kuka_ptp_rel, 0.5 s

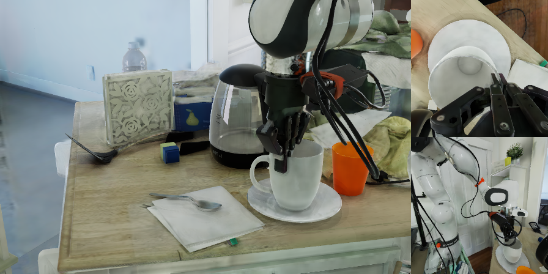R joints -12 -17 -30 -157 -12 142 -16, 291 -249 99, -1 0 -100, 26 97 0, 6. Camera 34 573 498, 41 -83 -38, -90 -44 0

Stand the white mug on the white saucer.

PTP_REL {A1 0.30, A2 -0.19, A3 -0.26, A4 -0.04, A5 -0.20, A6 -0.09, A7 0.21}
GRIP(0.5)
